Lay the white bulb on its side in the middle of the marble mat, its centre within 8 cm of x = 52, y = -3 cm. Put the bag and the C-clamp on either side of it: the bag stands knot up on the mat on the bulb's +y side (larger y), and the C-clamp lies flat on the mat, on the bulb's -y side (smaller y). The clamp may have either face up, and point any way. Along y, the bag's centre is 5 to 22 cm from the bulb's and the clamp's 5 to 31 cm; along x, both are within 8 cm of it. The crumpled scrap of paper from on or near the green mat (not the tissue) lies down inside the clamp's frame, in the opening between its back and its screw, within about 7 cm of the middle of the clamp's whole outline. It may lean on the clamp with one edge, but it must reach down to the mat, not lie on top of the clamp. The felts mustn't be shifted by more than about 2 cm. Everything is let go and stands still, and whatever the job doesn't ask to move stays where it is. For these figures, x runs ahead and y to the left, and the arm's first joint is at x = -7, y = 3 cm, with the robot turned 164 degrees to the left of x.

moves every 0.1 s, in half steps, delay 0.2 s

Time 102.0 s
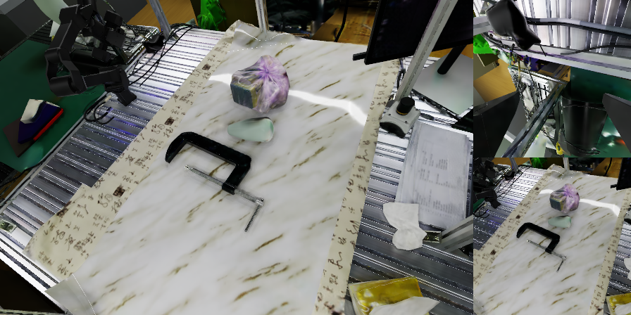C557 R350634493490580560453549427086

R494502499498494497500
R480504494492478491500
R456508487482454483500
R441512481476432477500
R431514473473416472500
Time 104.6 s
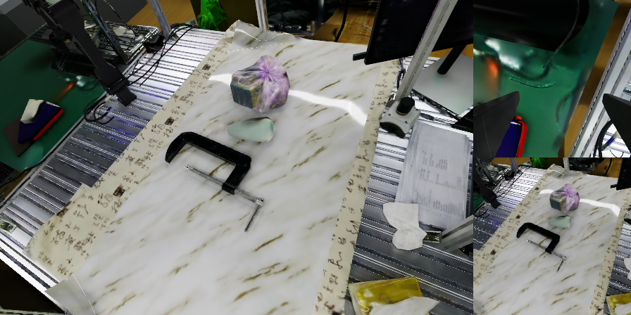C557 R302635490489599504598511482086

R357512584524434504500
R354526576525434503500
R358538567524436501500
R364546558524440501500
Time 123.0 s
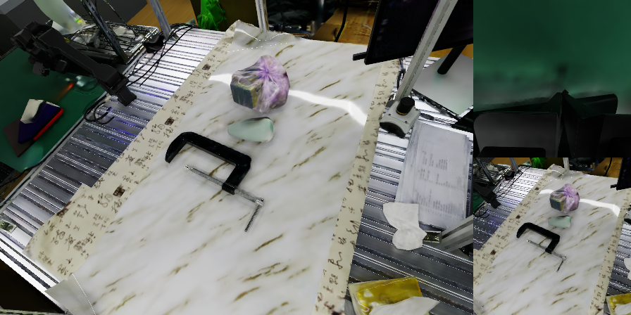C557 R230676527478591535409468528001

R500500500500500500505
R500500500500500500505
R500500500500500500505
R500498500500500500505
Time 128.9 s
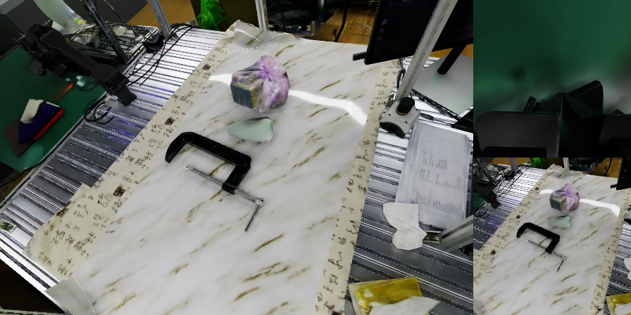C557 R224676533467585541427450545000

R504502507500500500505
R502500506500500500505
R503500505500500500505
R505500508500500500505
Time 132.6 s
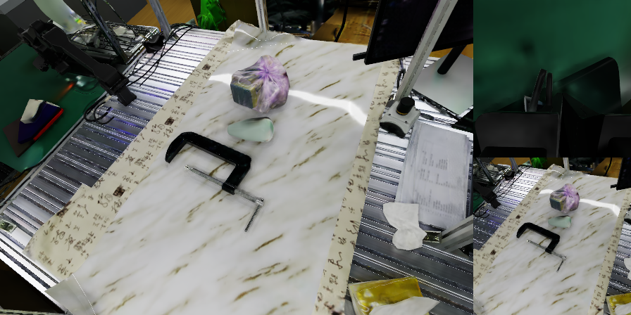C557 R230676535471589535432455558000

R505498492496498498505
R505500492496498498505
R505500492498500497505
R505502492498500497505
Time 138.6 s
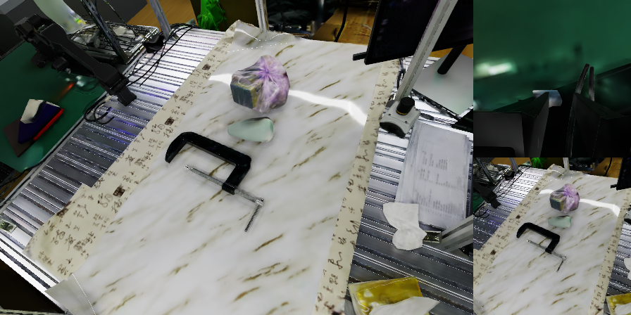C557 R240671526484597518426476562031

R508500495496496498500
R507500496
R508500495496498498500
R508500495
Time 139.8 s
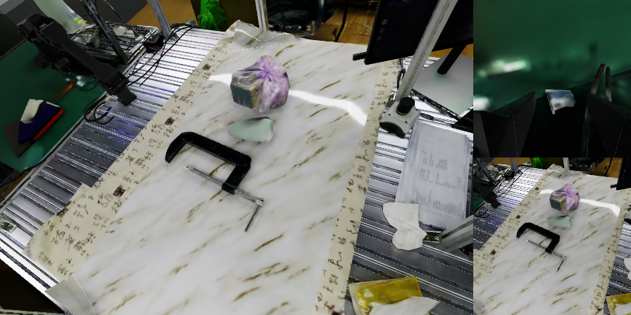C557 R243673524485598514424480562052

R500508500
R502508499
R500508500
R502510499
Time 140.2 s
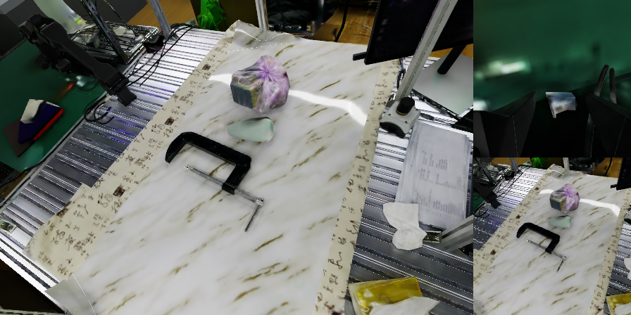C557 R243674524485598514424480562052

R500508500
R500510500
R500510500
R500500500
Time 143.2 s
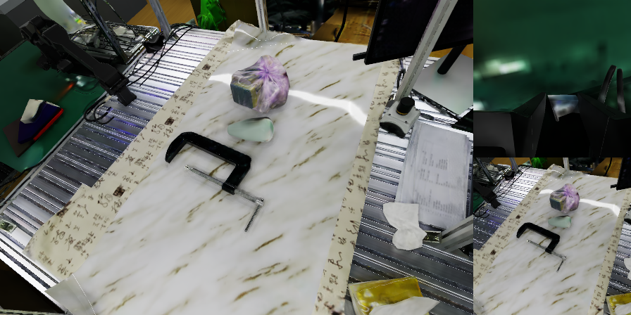C557 R243676524487598512423482561032

R495500482
R493500478500498500500
R490500473
R492498472
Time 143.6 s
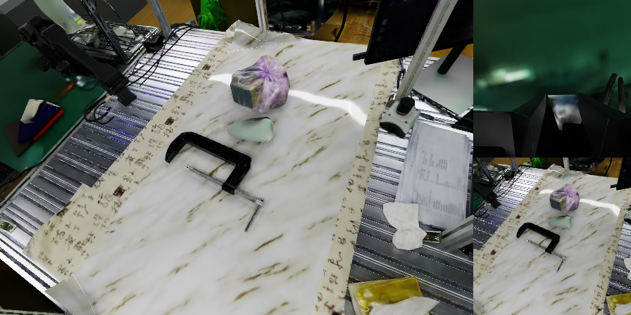C557 R243676522487598512423482562032

R492500469499498498500
R495500473
R495500473
R493500471500498500500
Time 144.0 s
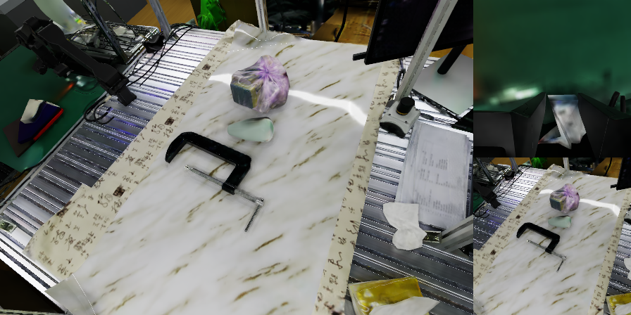C557 R241676517487598512422483560032

R496500472
R498500471
R498498471501498502500
R498500471
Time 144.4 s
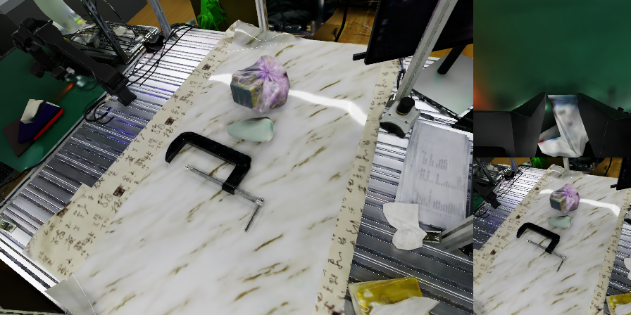C557 R240676512487598512422483560032

R501500471
R501500471
R502500473500498500500
R502498473
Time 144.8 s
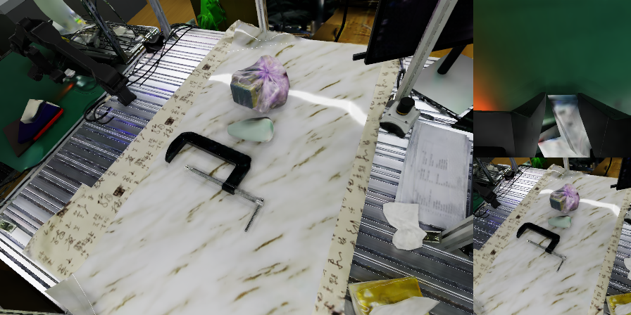C557 R240676505487598512421482559032

R505498471
R505500471
R504500473500498500500
R503498482
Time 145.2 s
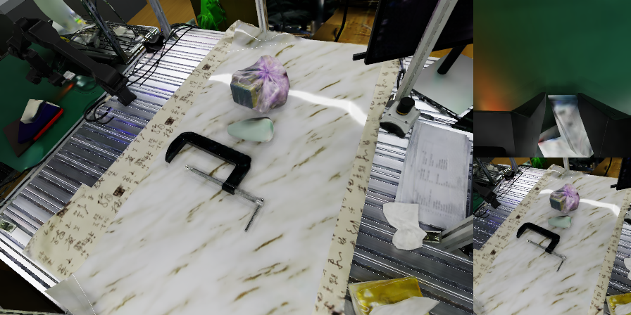C557 R241676500487598512421482558032

R505500485
R505498482
R505498482
R504498483
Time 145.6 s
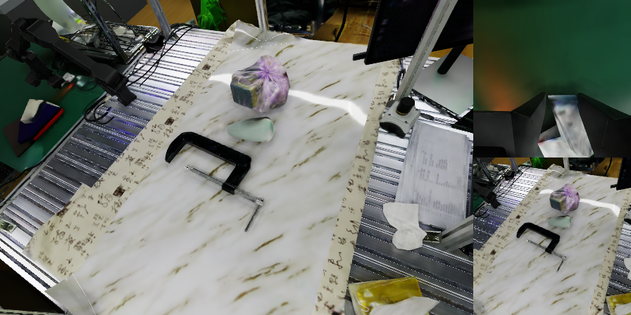C557 R241676496487598512420482557032

R506498487500498500500
R506498487
R504498488
R504498491
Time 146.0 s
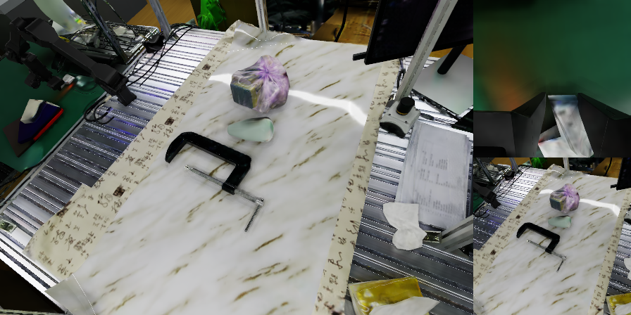C557 R243676493487598512420482557032

R502500489
R504500491
R504498491
R506500491
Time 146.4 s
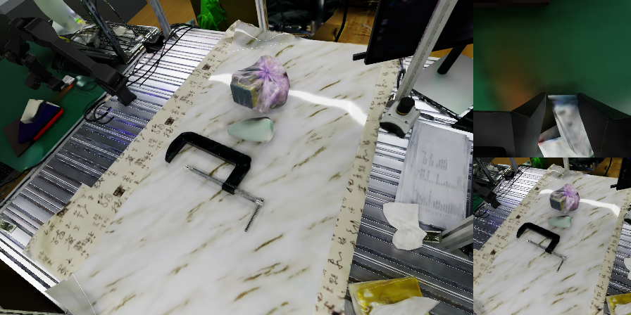C557 R243676491487598512419482557032

R504498491
R504498491500498500495
R505500492500498500495
R506500491
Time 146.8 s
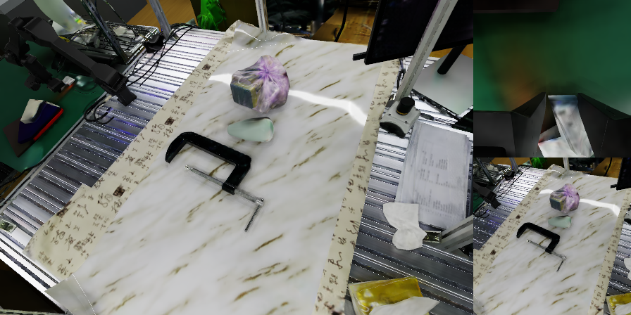C557 R244676489487598512419482556031

R505498492500500500508
R505500490
R504500491
R503498493
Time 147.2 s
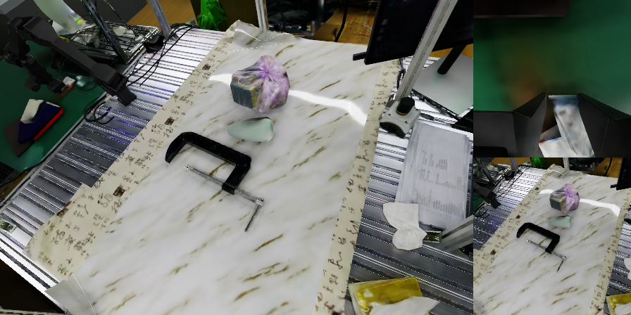C557 R245676488487598512419482556030

hold
hold
hold
hold
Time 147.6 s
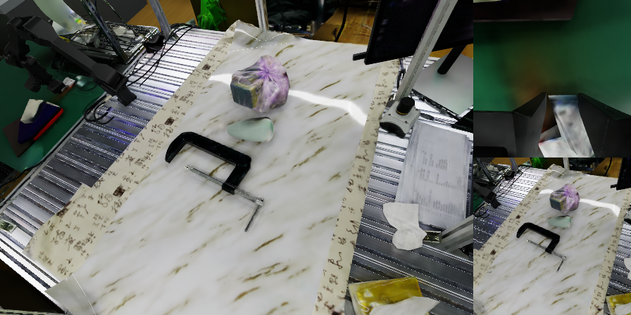C557 R246676487487598512419482556030

hold
R500496500500500500514
R500496500500500500514
R497480499501498502510
R500466500
R504468510494494502540
R508480521488488500540
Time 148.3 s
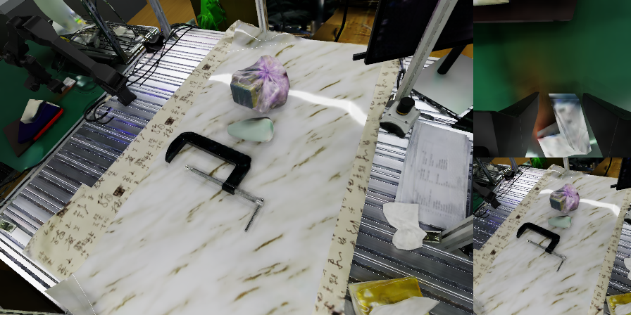C557 R246675487487598512419483556045

R512490526485484498526
R508492521490488499500
R509492518488488500500
R508492521488486500500
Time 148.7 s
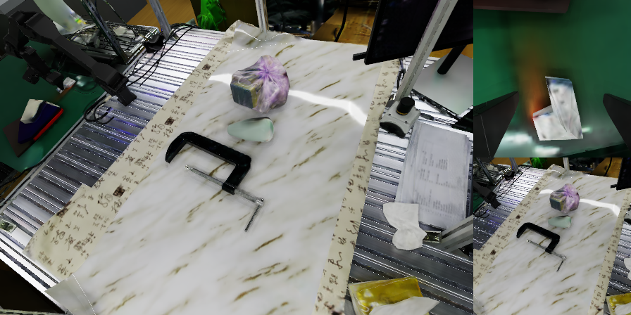C557 R247670490486599503415487551087

R511490524487486499500
R511492521487488499500
R503494512493492500500
R505496511494492502500
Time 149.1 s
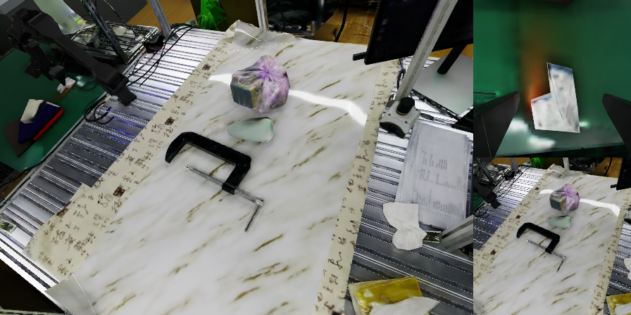C557 R249669494487599493411491544086

R505496511493492500500
R508494516493492500500
R506494513493492500500
R505494511493492500500
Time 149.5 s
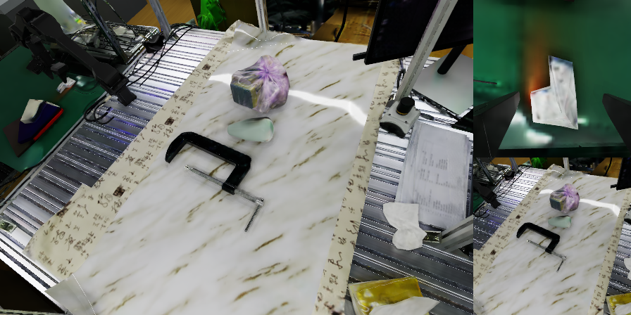C557 R250668496487598488409493541086

R505496511493492500500
R505494511496494500500
R502498506
R503498508497496499500
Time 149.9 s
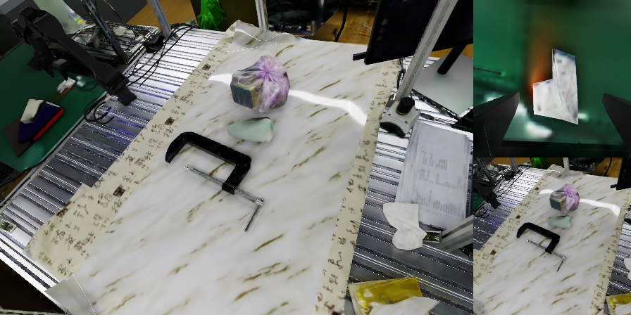C557 R251667499488597481407496536086

R502496506496494500500
R503496508496494500500
R504496510496496500500
R504496510496496500500
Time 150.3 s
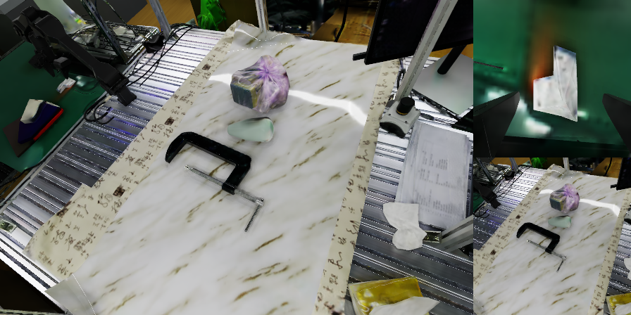C557 R252666500489597479406496534086

R503498508496496500500
R504496510497496499500
R504496510497496499500
R503496508496494500500
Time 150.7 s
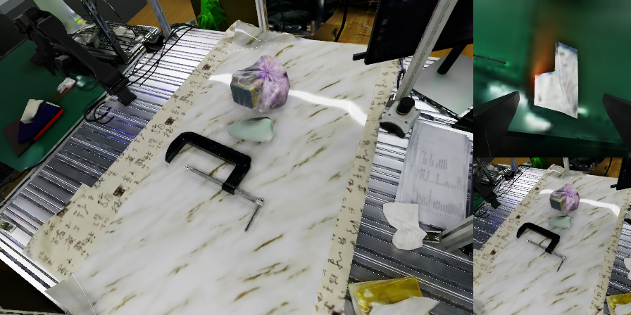C557 R253666502489596475405498531086

R503496508496494500500
R503498508
R502498503
hold
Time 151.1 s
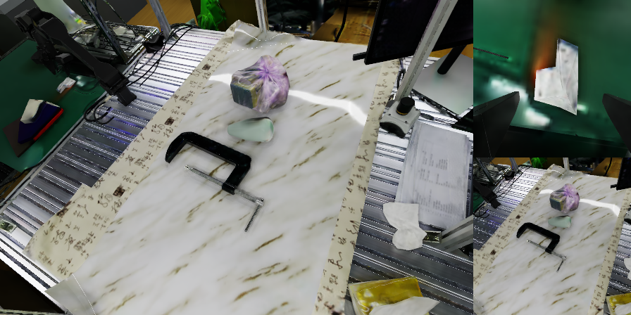C557 R253665503490595472404499528086

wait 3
R500504500
R498506497497498499500
R498508497
R498508497499500498500
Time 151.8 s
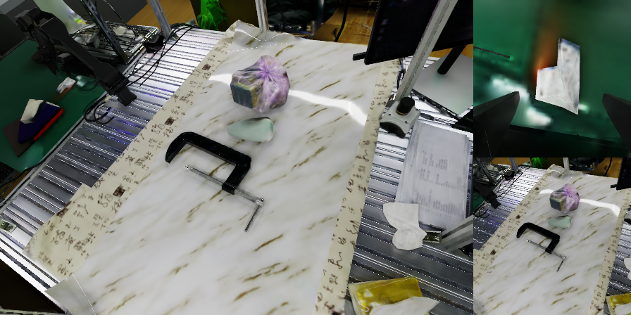C557 R253665503490595471404499528086

R498508497
R499508498499500498500
R501508497
R499508498498500497500
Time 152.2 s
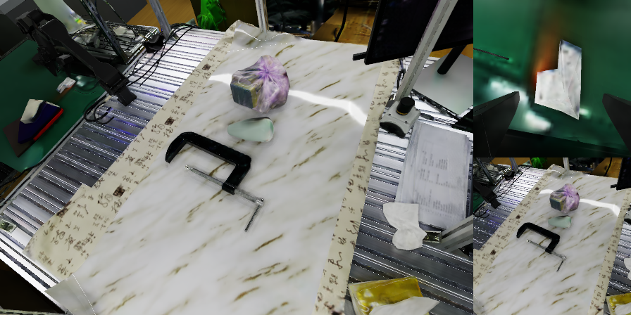C557 R253667502492595470404500527086

R498508497
R498508497
R500508496499500498500
R499510498499498498500
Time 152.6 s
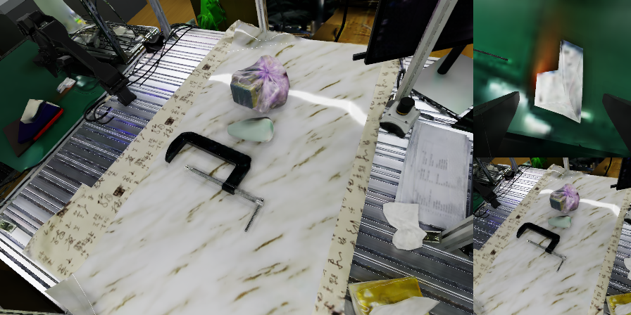C557 R253669502493595469404502526086

R498508497
R501506497501500497500
R499506498
R500508500
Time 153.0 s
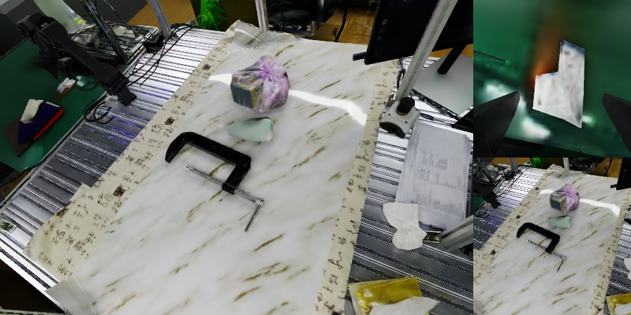C557 R253670501494595468403503526086

R500508500
R500510500
R500510500
R500510500
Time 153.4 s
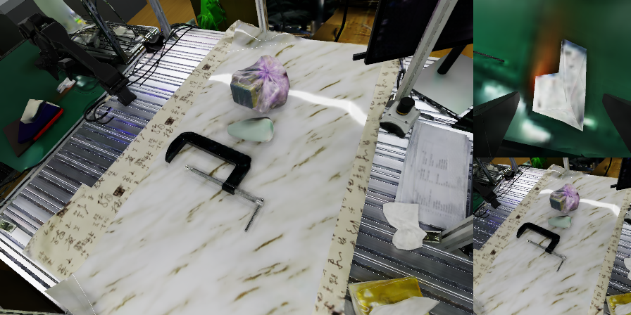C557 R253672501495595469403503526086

R500508500
R501510502
R501510502
R500510500
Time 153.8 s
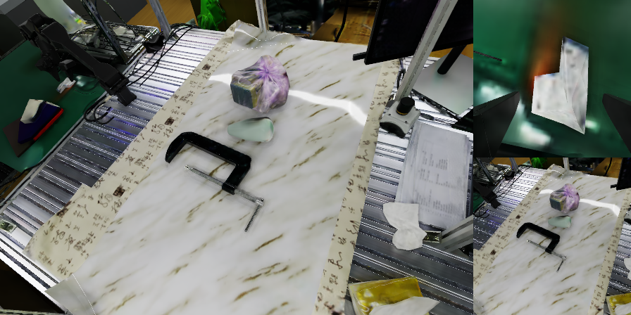C557 R253673501495595469403503526086

R500510500
R500510500
R501510502
R501508502
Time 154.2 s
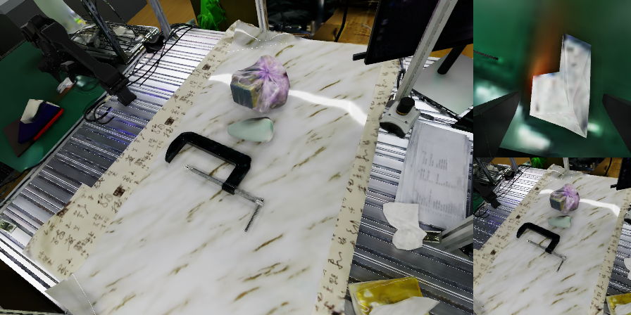C557 R253675501495595469403503526086

R502510499
R500500500
R500500500
hold
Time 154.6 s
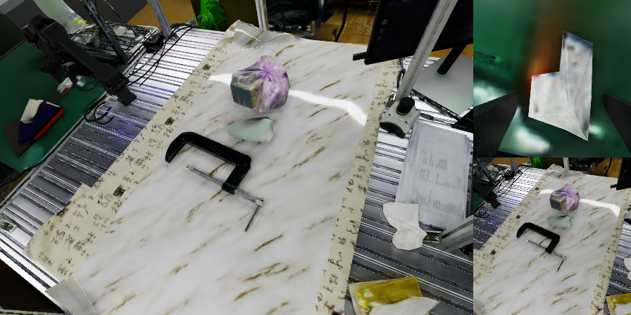C557 R253676501495595469403503526086

hold
R500502500500500500495
R501502502500500500495
R502500499500500500492
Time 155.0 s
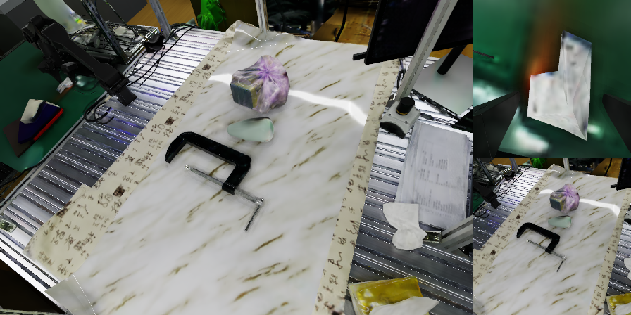C557 R252676501494595469403503526084

R502500499500500500492
R500500500500500500492
R498500501500500500492
R498500501500500500492
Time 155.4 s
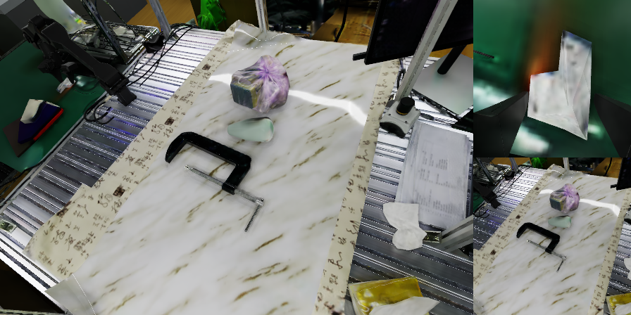C557 R252676501494595469403503526070

R502500499500500500492
R500498500500500500492
R500502500500500500492
R498500501500500500492
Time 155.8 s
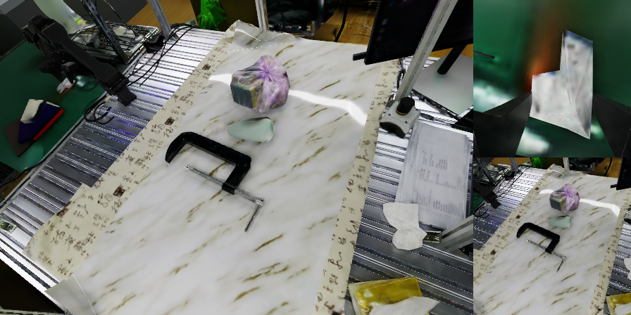C557 R253676501494595469403503526059

R500500500500500500495
R500500500500500500495
R500500500500500500506
hold
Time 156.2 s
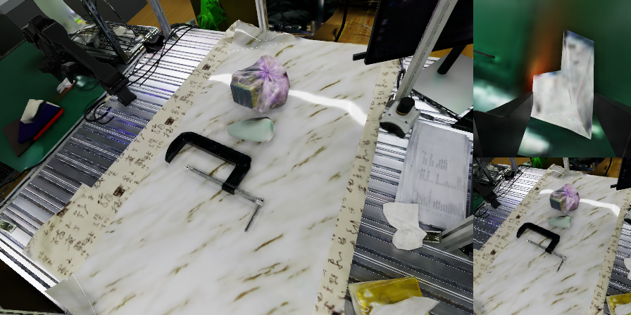C557 R253676501495595469403503526057

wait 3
R500494500
R500490500
R500484500
R500478500
R500488500
R498494501
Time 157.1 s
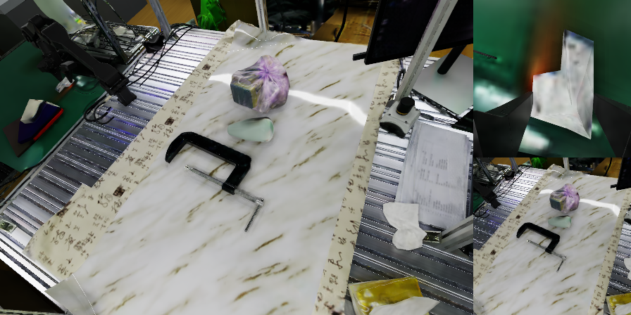C557 R252675501495595469403503526057

hold
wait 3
R500486500
R500472500
R496438479502496503500
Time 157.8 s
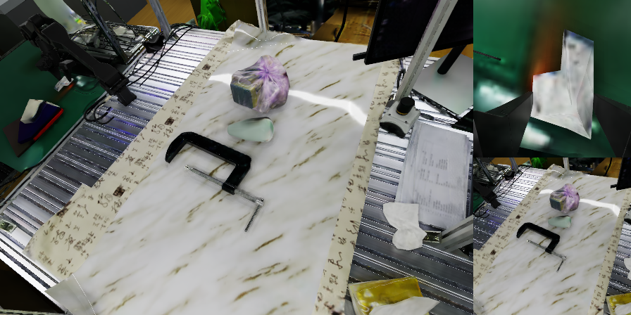C557 R252673501495595469403503526057

R492412458504490507500
R489404438507486507500
R492410432505486508500
R499416427506484510500
